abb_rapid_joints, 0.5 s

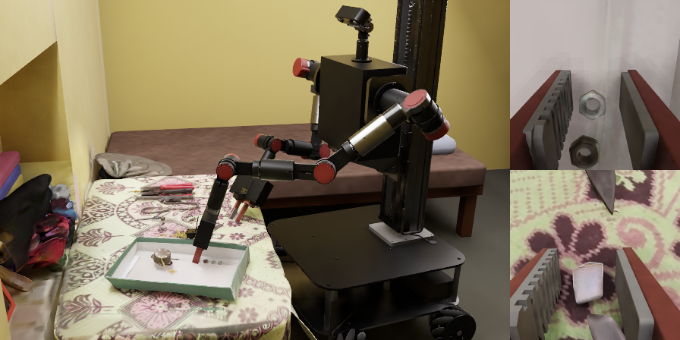R joints 105 -109 -105 -87 -10 67 -7, 431 -54 18, 60 25 -76, 38 -92 0, 25. L joints -138 -105 119 -41 -10 72 -6, 628 179 18, 28 -13 -95, -42 -91 0, 22. Camera 992 1675 855, -32 -88 -34, -94 34 0
T_ROB_R: MoveAbsJ [105.3,-109.4,-104.6,-87.4,-9.7,66.9,-7.5], vmax, fine, tool0;
T_ROB_R: g_MoveTo 25.3;
T_ROB_L: MoveAbsJ [-138.3,-105.3,118.9,-40.6,-10.2,71.8,-5.6], vmax, fine, tool0;
T_ROB_L: g_MoveTo 22.3;

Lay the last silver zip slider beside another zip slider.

T_ROB_R: MoveAbsJ [107.7,-111.4,-103.5,-95.3,-10.6,77.3,-9.7], vmax, fine, tool0;
T_ROB_R: g_MoveTo 26.4;
T_ROB_L: MoveAbsJ [-139.3,-104.4,118.3,-50.8,-10.6,82.6,-6.3], vmax, fine, tool0;
T_ROB_L: g_MoveTo 24.0;
